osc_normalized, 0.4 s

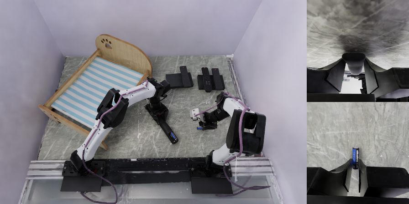R 216 -292 32, -5 51 -86, 100 5 -3, 13. L 262 -68 15, -20 -13 -97, 53 -85 1, 41. Camera -168 -15 958, 50 -1 -86, 1 -100 2

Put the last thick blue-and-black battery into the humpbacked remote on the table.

[-0.027, 0.258, 0.110, -0.241, 0.204, -0.309, 1.00, 0.000, 0.000, 0.000, 0.000, 0.000, 0.000, 1.00]
